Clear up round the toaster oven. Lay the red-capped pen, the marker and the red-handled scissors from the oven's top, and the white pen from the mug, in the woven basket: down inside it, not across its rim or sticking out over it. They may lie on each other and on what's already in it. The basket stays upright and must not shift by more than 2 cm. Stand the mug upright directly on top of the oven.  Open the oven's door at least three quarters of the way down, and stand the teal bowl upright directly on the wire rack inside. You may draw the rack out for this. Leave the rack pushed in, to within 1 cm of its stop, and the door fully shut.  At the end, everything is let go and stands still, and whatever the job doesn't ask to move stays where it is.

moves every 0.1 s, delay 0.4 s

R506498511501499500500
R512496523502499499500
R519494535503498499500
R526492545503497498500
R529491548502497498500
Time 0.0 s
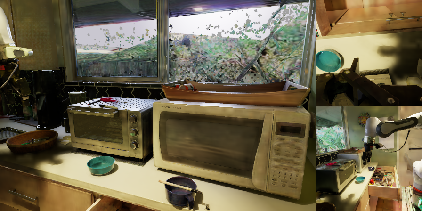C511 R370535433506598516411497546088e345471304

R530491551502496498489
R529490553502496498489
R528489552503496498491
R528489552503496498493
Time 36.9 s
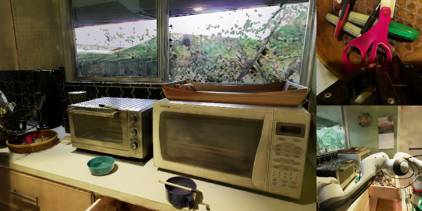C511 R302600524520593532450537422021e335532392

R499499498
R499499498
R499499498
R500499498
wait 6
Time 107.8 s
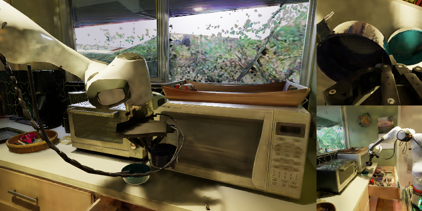C511 R488569417510594534401508509005e383476334

R451443516499490501496
R453442518499489500496
R459448519500490500496
R464455520500491500496
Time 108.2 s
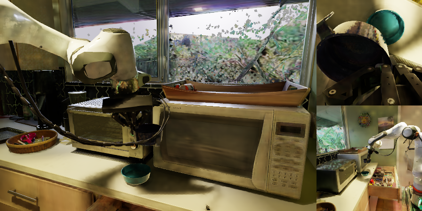C511 R474553422506593535400507498005e374473329

R469464523499491501496
R472469526499491501496
R475474533499491501496
R477478538499491500496
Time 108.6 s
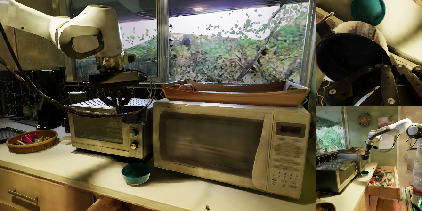C511 R461537429503593536401507489005e369471326

R481485544499491500496
R484490548499491501496
R488495551498491501496
R492498552498491501496
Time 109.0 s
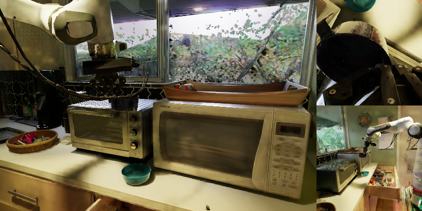C511 R453528437500593536402508481005e368472328

R494500553499492501496
R495501554499492501496
R494501554499492501496
R494500553499492501496
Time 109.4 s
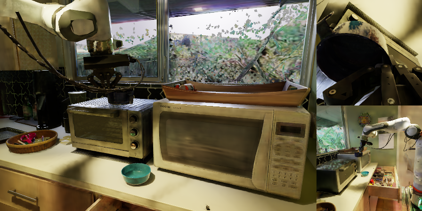C511 R448527452497594535404508472005e373474335

R494500554500492501496
R495500553500492501496
R496500550500492501496
R498498539500494501496
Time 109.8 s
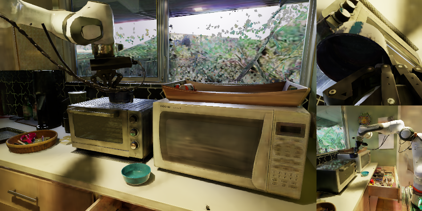C511 R445528466495594534407507465005e379479345

R500501533500495501496
R501504527501496501496
R500505524501497501496
R500502517
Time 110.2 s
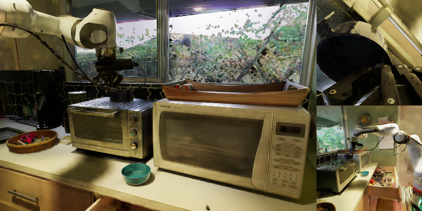C511 R444530477493594533409507460005e384485354

R500502513
R500502510
R500503508
R500504508
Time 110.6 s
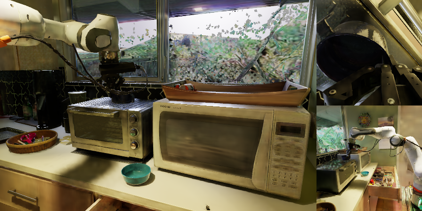C511 R444533484492594533410507458005e387490360

R500504508
R500504509
R500502509
R500499509
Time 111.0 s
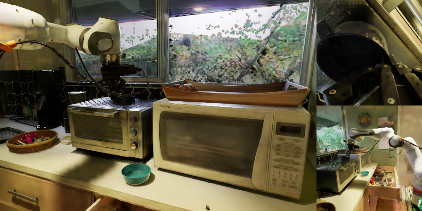C511 R445536485492594533410507457005e388491361

R500499508
R500499508
R500499507
R500499507
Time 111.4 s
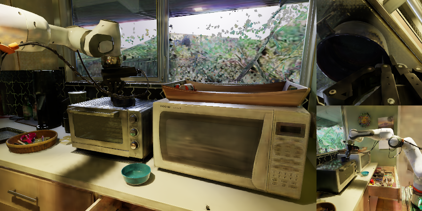C511 R445537486491594532410506457005e388492362

R500499506
R501499504
R502499502
R502499500500499500528
R501499499500499500528
R500499499500499500526
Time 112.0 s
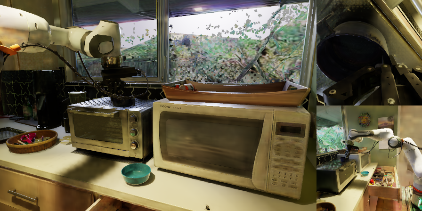C511 R444537488491594533410507457005e389493363

R499499498500499500517
R499500498500499500508
R499500498
R499500498
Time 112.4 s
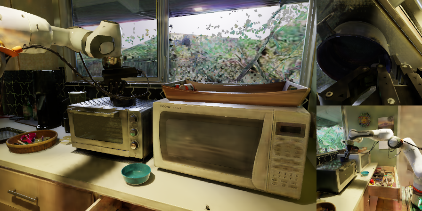C511 R445537488491594534410507457028e389493363

R499500498
R499500498
R499500498
R499500498
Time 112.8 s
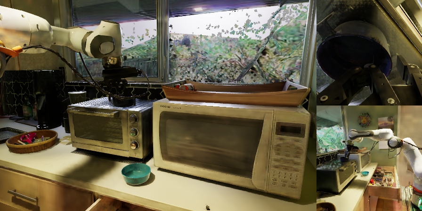C511 R445537488491594534410507457033e389494363

R498500498
R498500498
R498500498
R498500498
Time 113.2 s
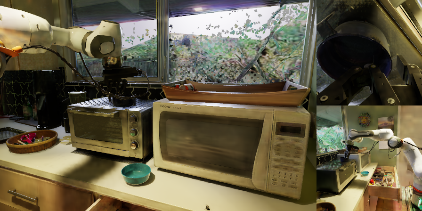C511 R445537488491594534410507456033e389493363

R498500498
R498500498
R498500498
R498500498
R498500498
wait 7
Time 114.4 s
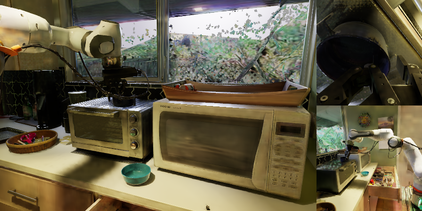C511 R444537487491594534410507456033e389493362

R502487497
R504475492
R500467486500497498500
R495463483500494496500
R485476482500488491500
R476491482500484487500
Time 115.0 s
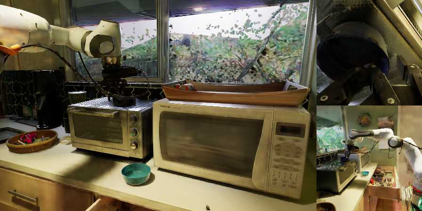C511 R445536487491594534410507456033e389492361

R470506480500481484500
R468514480500480482500
R467516478500479480500
R467516476500479480500
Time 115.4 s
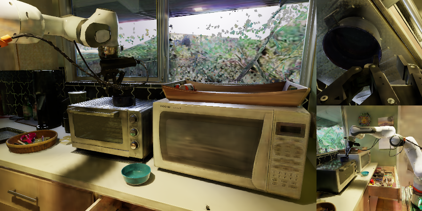C511 R441526482492593535416512448033e385487357

R468514475501480480500
R472512476501482481500
R479509480501486484500
R483506483501488486500
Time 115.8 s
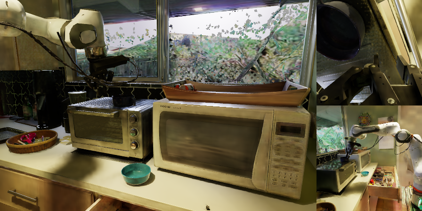C511 R430530478500594535434527429033e376479347

R487504487502489488500
R490503491502490489500
R492502494502492490500
R493501496501493491500
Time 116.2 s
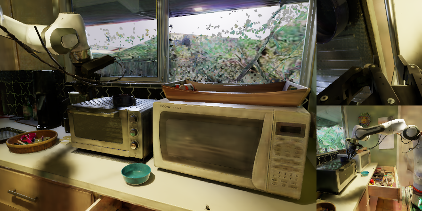C511 R422533473507593536448534421033e369474340

R494500498501494493500
R495499500501495493500
R495498501502495493500
R495498502502495493500
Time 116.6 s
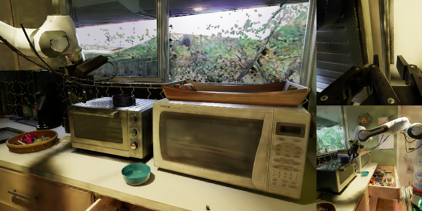C511 R418535469510592537459538417033e365472334

R497497502502496494500
R499496503501498495500
R501495504501499496500
R502495506501499497500
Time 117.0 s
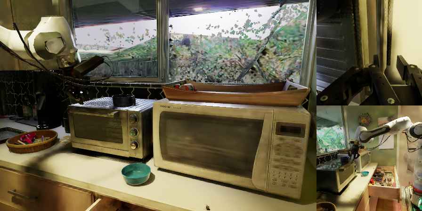C511 R416536468512592538464540415033e363472332

R502495507502499497500
R502495507502499497500
R502496506
R501498504
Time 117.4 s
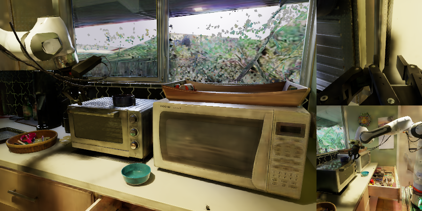C511 R416536467513592538466540415033e362471331

R501499503
R502500502
R502500501
R502500501
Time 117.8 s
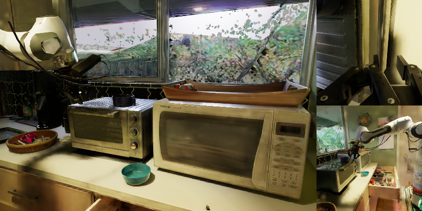C511 R416535469515591539468542415033e362471331

hold
hold
hold
hold
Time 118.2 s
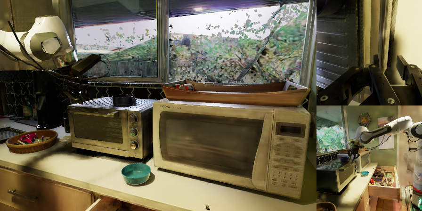C511 R416535469515591540468542415033e362471331

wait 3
R501511507
R502521512
R504530516
R505534517
R505535517
R505534515
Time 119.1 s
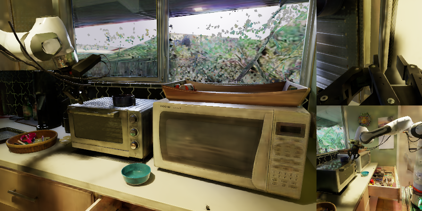C511 R417537470515591540468543415033e364472333

R503523510499500500489
R501512505500500500489
R500503502500500500492
R500497501
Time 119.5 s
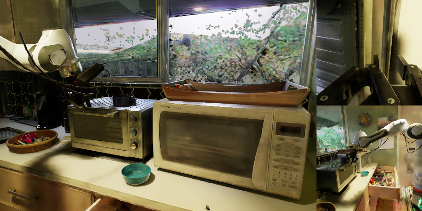C511 R418547475515591540468542415033e366473337

R499496500
R499496500
R499496500
R499497499
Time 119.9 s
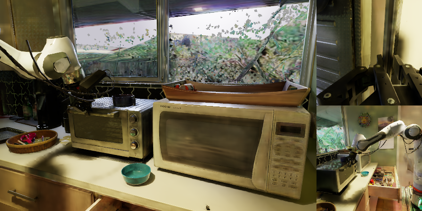C511 R419551476514591539468542415021e368474340

R499498499
R499499498
R500499498
R500499498
R496503486500502500500
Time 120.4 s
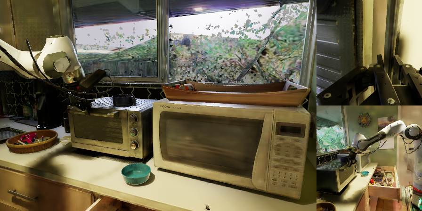C511 R419550477515591539468542415021e368474340

R492507474500504500500
R487514462503504499500
R485520454506504497500
R483525448507504497500
R482532444509503496500
R481538444511503496500
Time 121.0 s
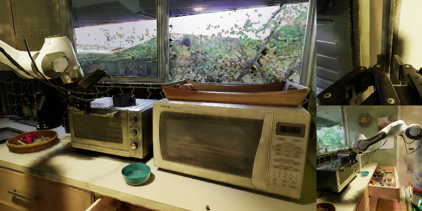C511 R417551474516590540466543416022e366473337

R482542445513503496500
R484546449513502496500
R485548452514502495500
R487547457514501495500
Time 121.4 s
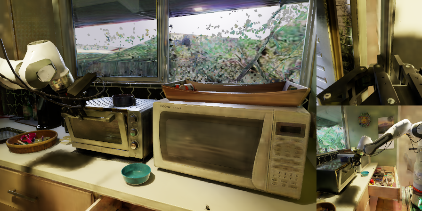C511 R413556463522583550467555423022e359471327

R488540460511501496500
R489533463509500497500
R492527469505500498500
R493525473503499500500
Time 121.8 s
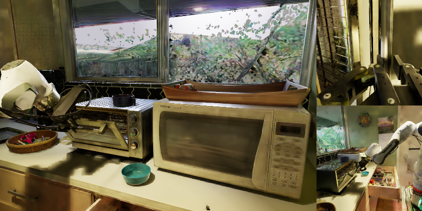C511 R409569453527574562471568432022e356470323

R496528478500498500500
R497531481499498501500
R498535484498498502500
R498536488497498502500
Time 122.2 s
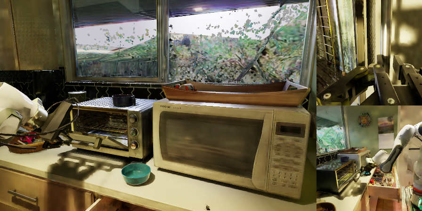C511 R406576444528570566473572436022e357470323

R499529492498499501500
R500526495498499501500
R500523497498499501500
R501521497498499501500
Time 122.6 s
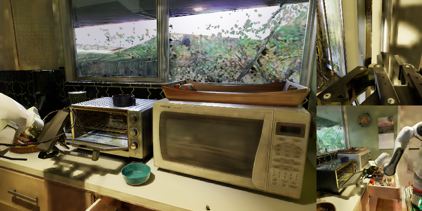C511 R404584440526572565474570433022e359470325

R502518498
R502515499499500501500
R503513500499500501500
R503512500499500500500
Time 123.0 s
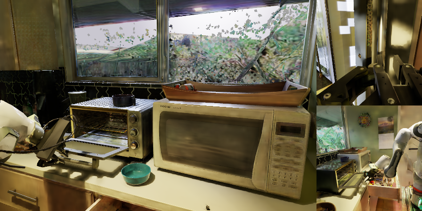C511 R403591438524574562473567431022e362471329

R504512501499500500500
R504513501498500500500
R504511502
R504508502
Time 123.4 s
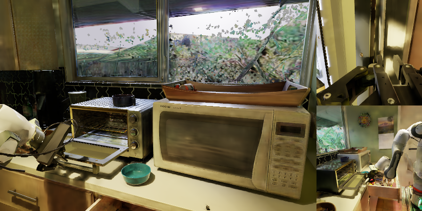C511 R403594437523576561473565429022e363472331

R504506503
R504505502
R504505502
R504505502
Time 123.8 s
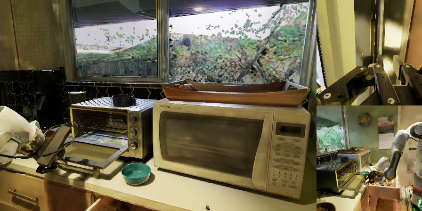C511 R403596437523576560472564429022e364472332

R505505502
R504503501
R504501501
R503499501
R502498501
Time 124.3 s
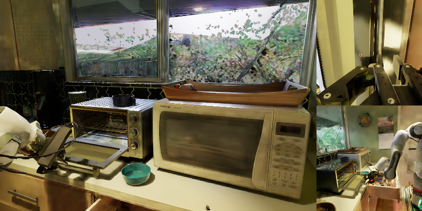C511 R403597438523577560472564428022e364472333

R501498501
R501498502
R501497502
R501497502
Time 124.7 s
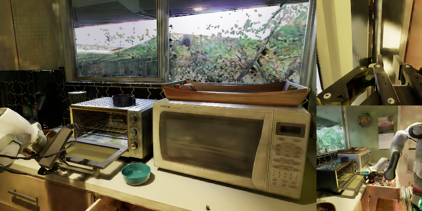C511 R404598437523577559472564428022e365472334

R501497502
R501497502
R501497502
R501497501
R498487493502502502500
R495477485502505505500
R494465484505510509500
R494456482508515512500
R494454485509518514500
R494457488510519515500
R495465494510520517500
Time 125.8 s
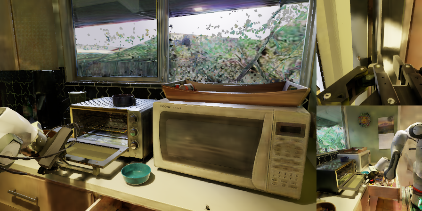C511 R404593438523575562466566432021e363471329

R496474497508520518500
R498484505507520520500
R501488515507519521500
R504492524506519521500
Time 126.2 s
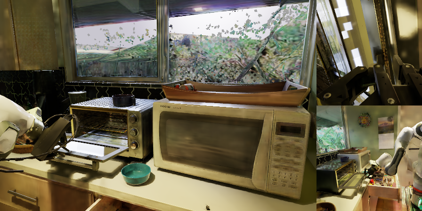C511 R406578439525569568450569448021e360470321

R508495531506518521500
R509499537505518522500
R511503540505518522500
R513505541505518522500
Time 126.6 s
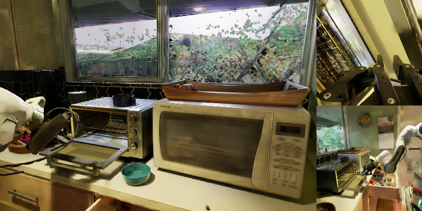C511 R408569445527564572428563471021e360470319

R513507542506518522500
R515508541506518522500
R516509541506518522500
R517510541507517522500
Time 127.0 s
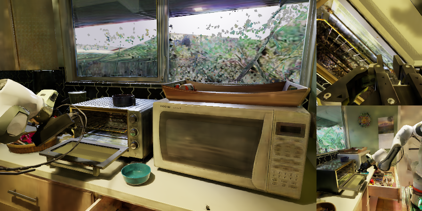C511 R412564456528561574415552489021e363471325

R517511541507517521500
R513513529504512516500
R512512526503511514496
R511511522503510513500
